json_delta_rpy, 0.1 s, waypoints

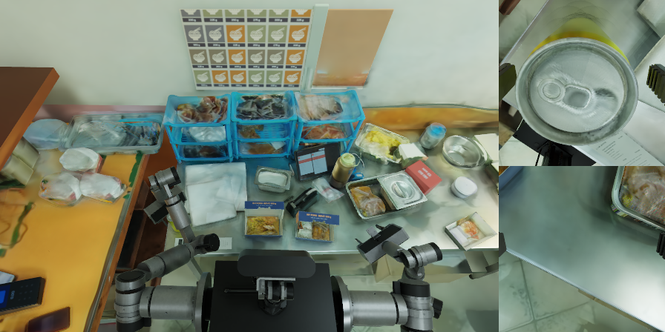R 310 -406 170, 56 -1 -83, 48 -81 33, 92. L 389 406 108, 0 -1 -100, 71 -71 0, 80. Camera -116 42 1284, 56 3 -83, 3 -100 -1

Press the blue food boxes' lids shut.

{"right": {"rotation": {"roll": 0.0, "pitch": 0.1, "yaw": 0.0}}, "left": {"position": {"x": -0.2, "y": 0.5, "z": 55.5}, "rotation": {"roll": 0.0, "pitch": 0.1, "yaw": -0.1}, "grip": 0.81}}
